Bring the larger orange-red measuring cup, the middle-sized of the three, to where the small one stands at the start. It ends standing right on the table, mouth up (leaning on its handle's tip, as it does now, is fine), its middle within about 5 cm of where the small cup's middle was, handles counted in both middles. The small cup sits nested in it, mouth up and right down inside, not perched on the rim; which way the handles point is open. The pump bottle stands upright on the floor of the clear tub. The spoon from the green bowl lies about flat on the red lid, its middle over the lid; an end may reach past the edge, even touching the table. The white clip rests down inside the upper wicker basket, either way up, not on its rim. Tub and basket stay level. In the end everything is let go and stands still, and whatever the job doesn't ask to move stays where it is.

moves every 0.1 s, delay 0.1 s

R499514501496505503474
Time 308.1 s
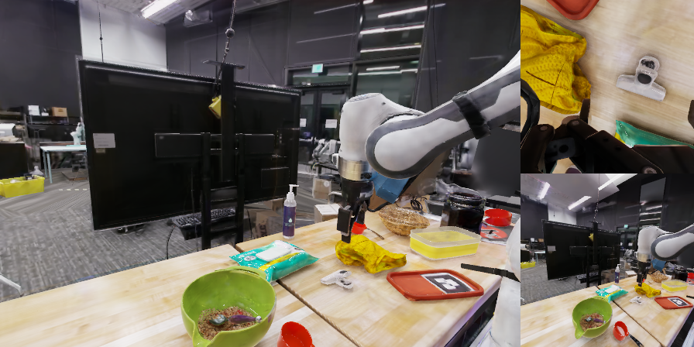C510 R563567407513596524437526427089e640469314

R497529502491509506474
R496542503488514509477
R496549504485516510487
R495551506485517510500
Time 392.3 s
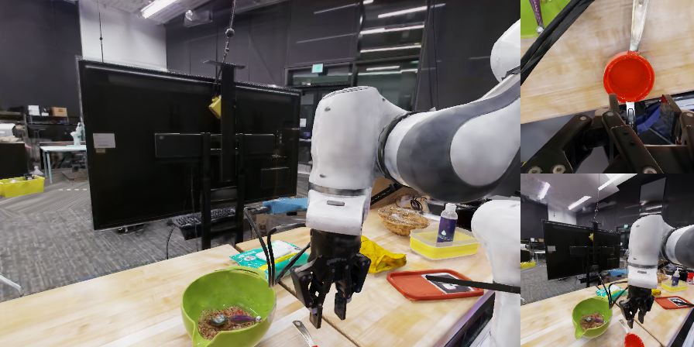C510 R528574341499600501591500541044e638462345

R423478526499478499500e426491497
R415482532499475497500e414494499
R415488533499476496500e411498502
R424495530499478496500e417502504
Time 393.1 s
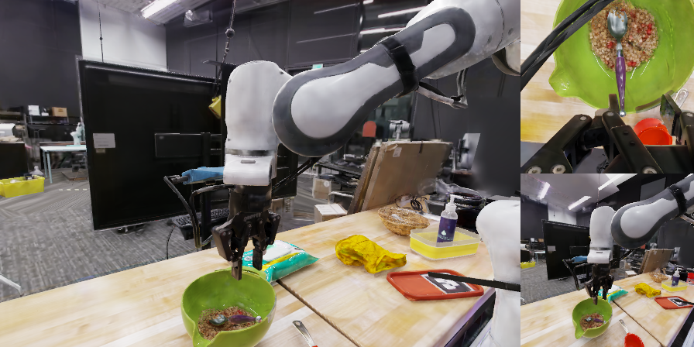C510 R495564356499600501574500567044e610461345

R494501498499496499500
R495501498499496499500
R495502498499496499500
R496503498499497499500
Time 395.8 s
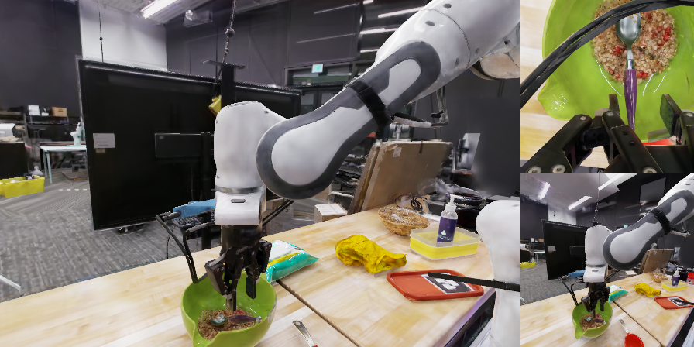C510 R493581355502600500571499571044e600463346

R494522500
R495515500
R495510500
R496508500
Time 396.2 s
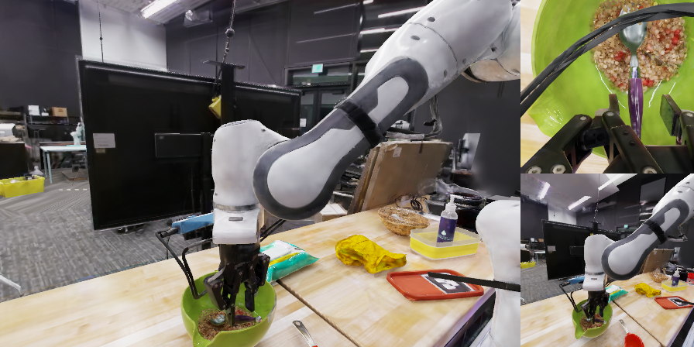C510 R493586355503600500571498571044e596464347

R496507500500501503460
R496507500500501503460
R496507500500501503460
R497507500500500502469
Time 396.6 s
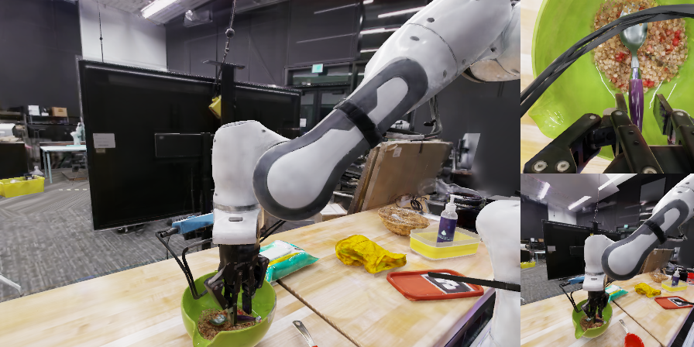C510 R492586355502600500571499571031e596464347

R498506500500500502478
R498505500500500501486
R498505500500500501486
R499505500500500500486
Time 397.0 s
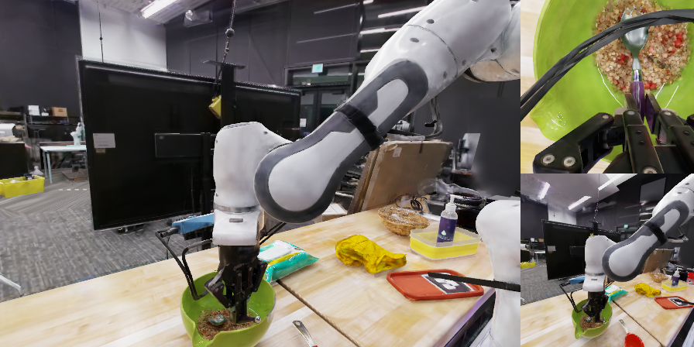C510 R492587355500600500571500570014e596464347

R500505500
R500505500
R500505500
R500505500
R500491500
R500477500
R500463500
R501450500
R503441500
R505438500
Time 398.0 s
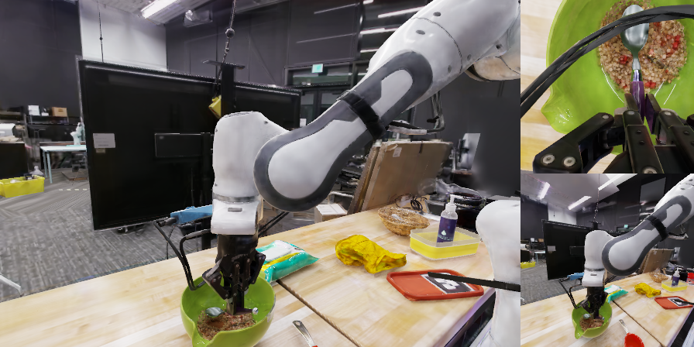C510 R490581355499600500571501570014e598463346

R506438500
R507440500
R507441500
R506442500
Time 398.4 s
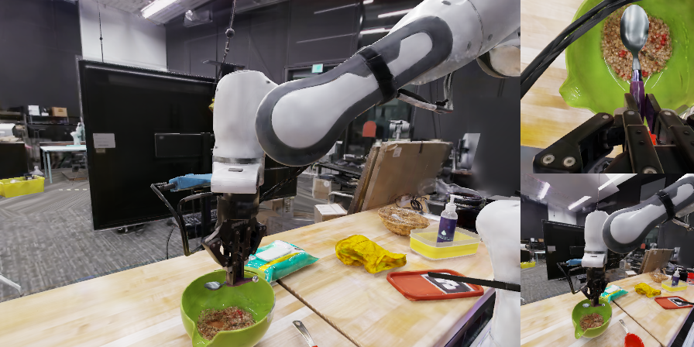C510 R490566355498600500571502570014e605462346

R506457500
R506471500
R507483500
R507489500500500497490
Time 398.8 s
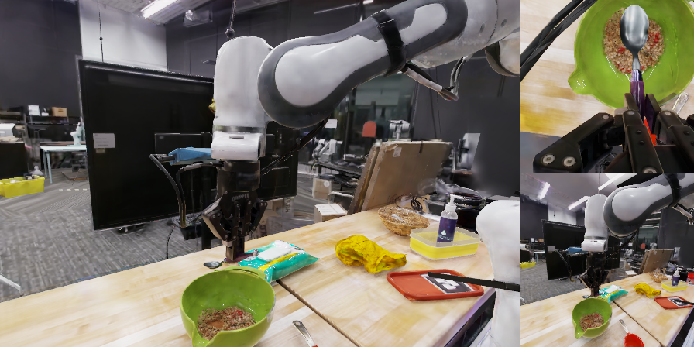C510 R490556355498600500571502570014e608461346

R507490500
R505491500
R504492500
R502495500
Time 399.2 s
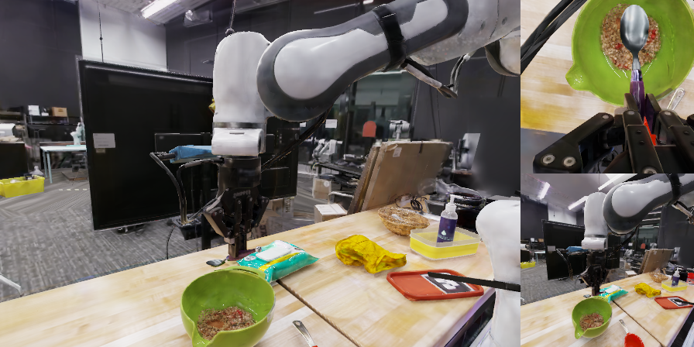C510 R491554355500600499571501570014e608461346

R501498501
hold
hold
hold
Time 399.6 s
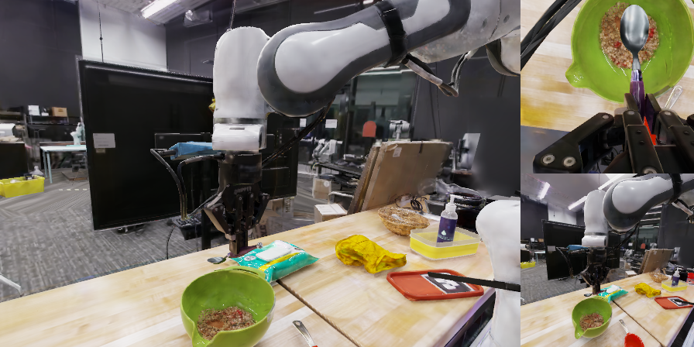C510 R491553355500600499571500571014e609461346

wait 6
R501502502501501500490e500500500
R502502506500504500490e501500500
R505503513500508499490e501500501
R508504521500514499490e502500502
R511504528499520498490e503500502
R515505535499525498490e505499502
R520505540499530497490e506499502
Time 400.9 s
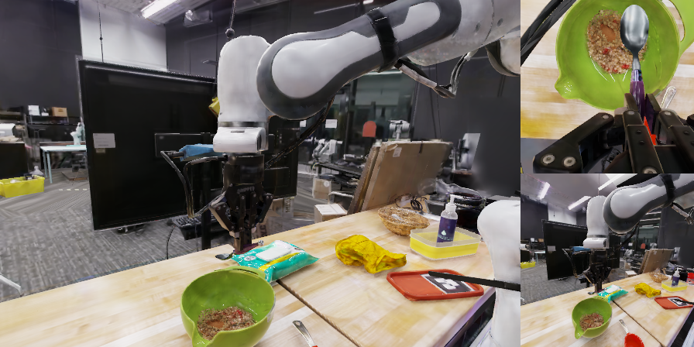C510 R493554362502600499579499561014e609461346

R525506544498534497490e508499502
R530506546498539497490e510499502
R535506548497543497490e512499501
R540506550497546496490e513498501
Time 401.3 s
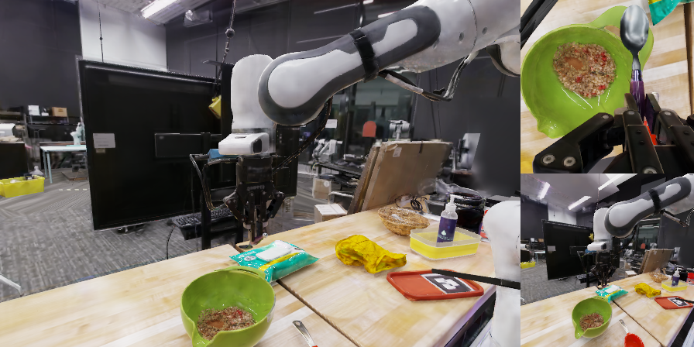C510 R500557378505600497595496532014e609461348

R545505551497549496490e514498500
R549506552497553495490e515498499
R554506551497556495490e515498498
R558506549497558495490e516498496
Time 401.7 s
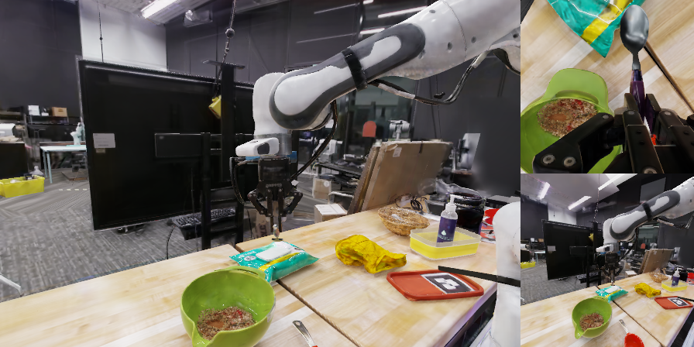C510 R513560396508599492598491484014e611461349

R563507546497560494490e516499495
R566506543496562493490e516499493
R569506539496563493490e515499492
R571506535496565492490e514499491
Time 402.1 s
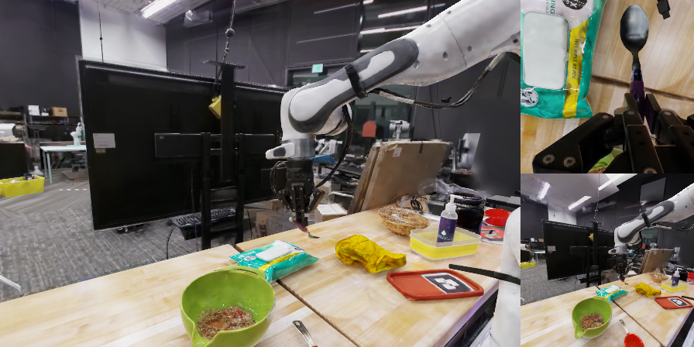C510 R532563413508598484572483432014e614461349

R573506530496566491490e514499489
R574506525495566491490e513499488
R574506519494566490490e511499487
R574506514494567490490e510499485
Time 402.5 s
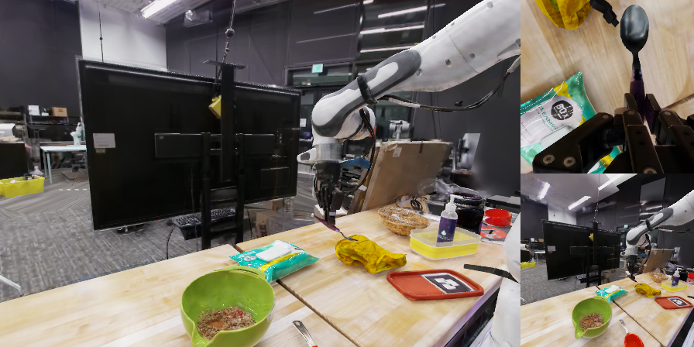C510 R555566425504597475514475404014e617460348

R573505510493567489490e508500484
R570505505493566489490e507500483
R568504500492565489490e505500483
R564504495491564489490e504500482
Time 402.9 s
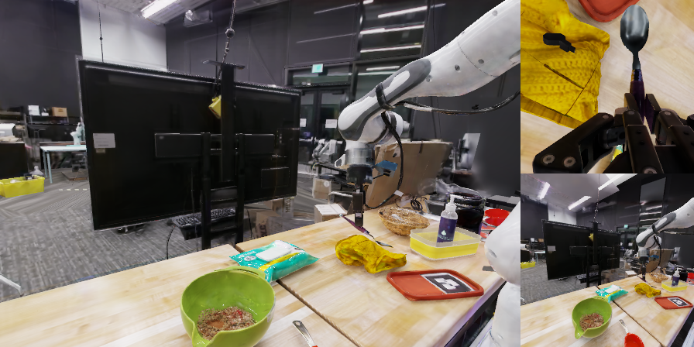C510 R579569430496595468450470419014e619460346

R561503491490563489490e502500482
R558503488489561489490e500500482
R554502485489559490490e499500482
R550502483489557490490e497501482
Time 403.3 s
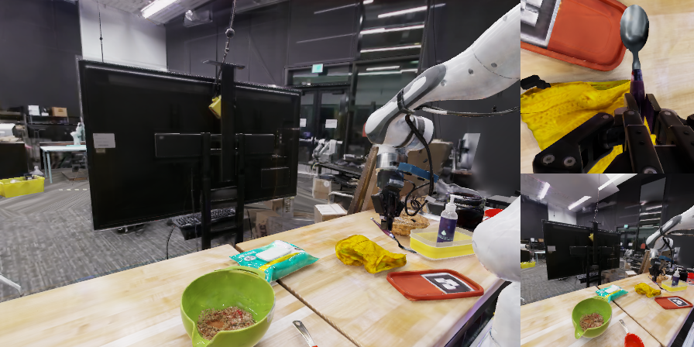C510 R599571429484592464410472467014e620460344

R545502482488555491490e496501482
R541501480488553491490e495501483
R536501480488550492490e494501484
R532500480488547493490e493501485
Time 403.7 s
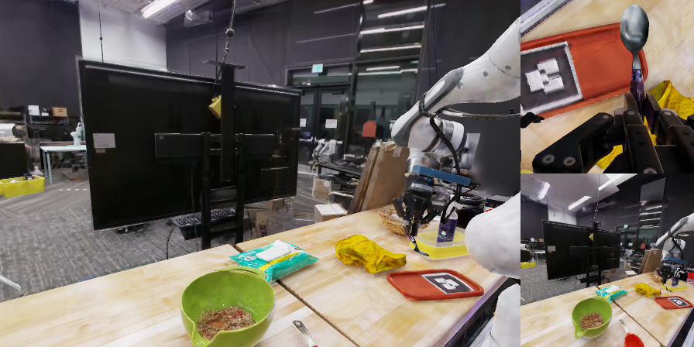C510 R615573425473589464404480521014e620460342

R528499480488543494490e492501486
R524499481489539495490e492501487
R520499483489536495490e492501488
R516499484490532496490e492501489
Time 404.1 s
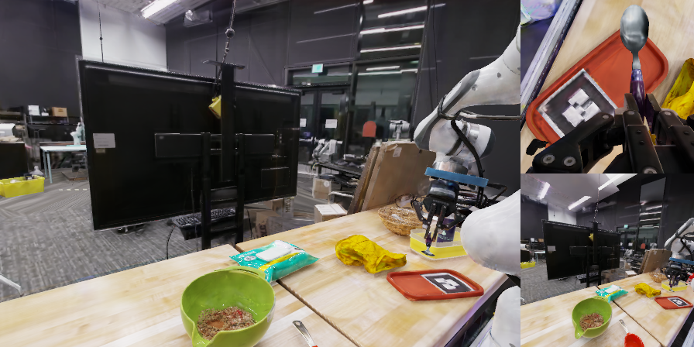C510 R625574420463587467421489560014e619460340

R512498486491528496490e492501490
R509497488493523497490e492501490
R506497490494518497490e493501490
R502496493496513498490e493501491
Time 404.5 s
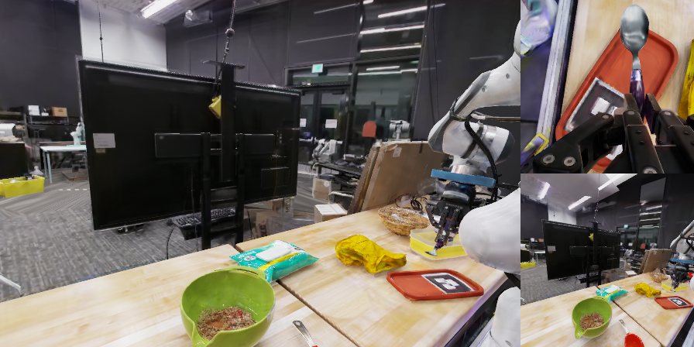C510 R630575417458586470438497578014e618461339

R499496495497509498490e494501492
R497496496498506499490
R496496497499504499490
R496496497499504499490
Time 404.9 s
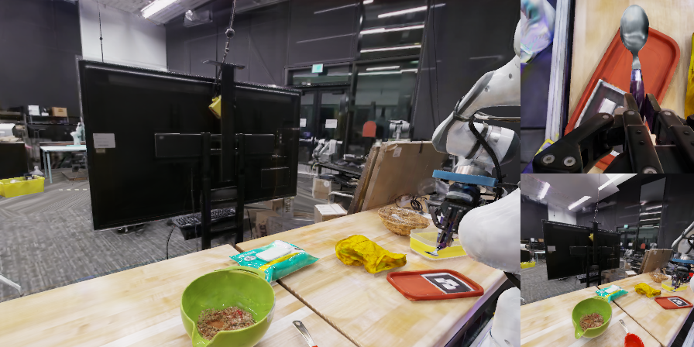C510 R631575416457585471443499582014e617461338

R496496497499504499490
R497496497499503499490
R498497498
hold
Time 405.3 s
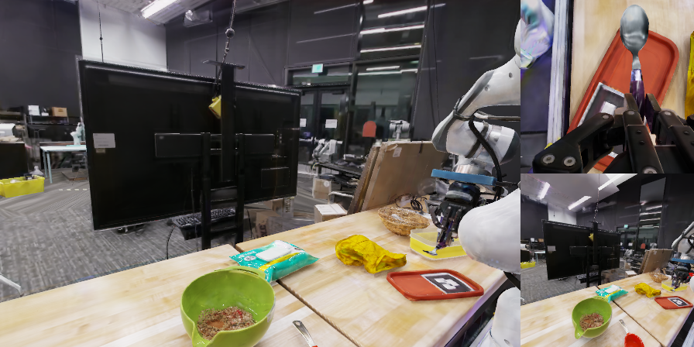C510 R630574416457585471445500583014e617461337

hold
hold
hold
hold
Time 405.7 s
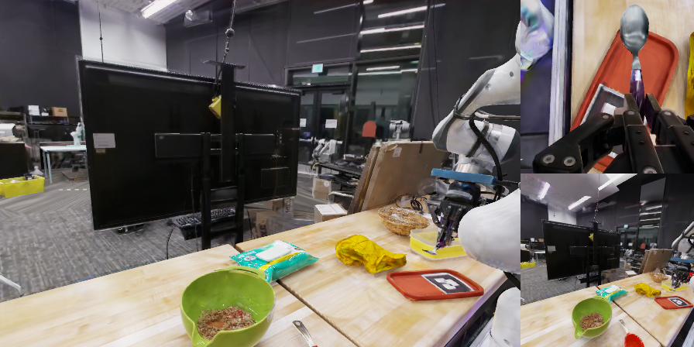C510 R630574415457586472446500584014e616461337

R501512501
R501524501500498500490
R501535501
R502543503501496500490
R502547504501495501490
R502548505502495501490
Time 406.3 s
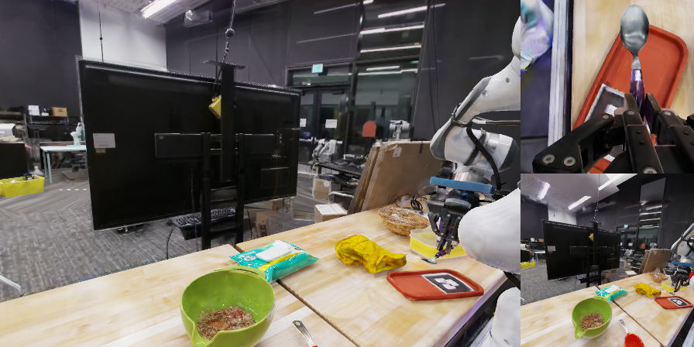C510 R630581414457585470446502584014e617461340

R502547506502495501490
R502547506502496501490
R502539506502496500490
R501531506502497500490
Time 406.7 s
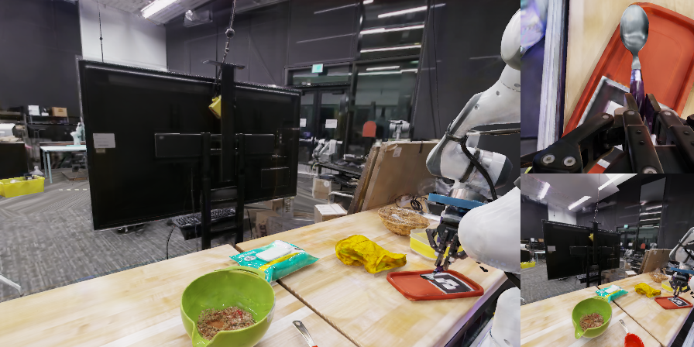C510 R630593413457585470444502583014e620460347

R501522506502497500490
R501517507503497500490
R501512507503496500522
R501510506503496500522
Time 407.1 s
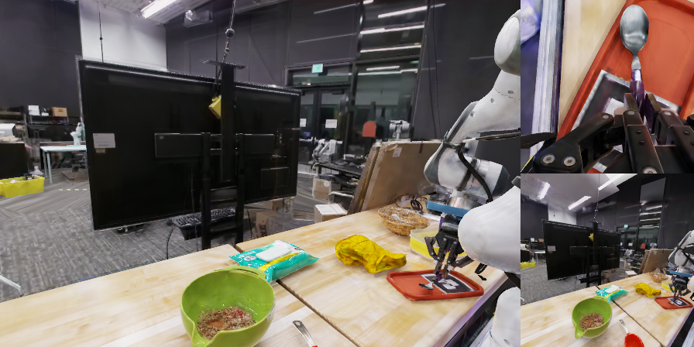C510 R630598413457585469444502583014e622461352

R501508506503497500521
R501508506503497500513
R501508506503497500505
R501508505502497500500
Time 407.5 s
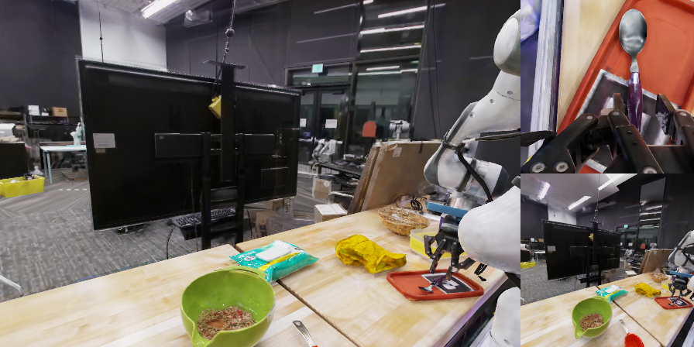C510 R630598414457585469444502583035e622461353

R501507504502497500500
R501505502
R501502502
R501500501
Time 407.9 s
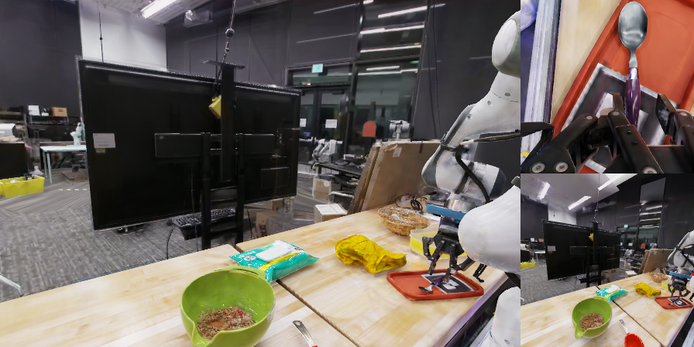C510 R630600415458586470442500581036e623461354

hold
hold
R501481501
R500463501
